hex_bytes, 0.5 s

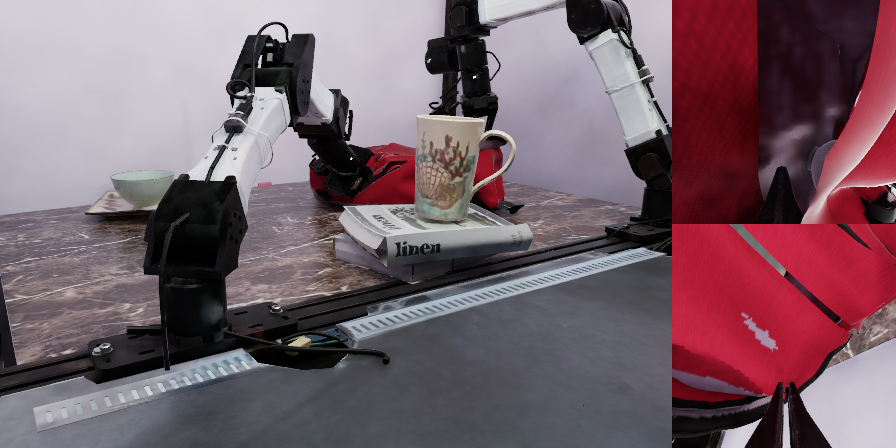R 306 141 1253, 19 98 3, 13 -5 99, 7. L 62 243 1197, 47 66 59, 52 -74 42, 0. Camera 269, 0 25 97, 100 1 0

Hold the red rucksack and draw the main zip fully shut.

8098187BF838B346DCFFF8017FF7FC8027F2812FFF
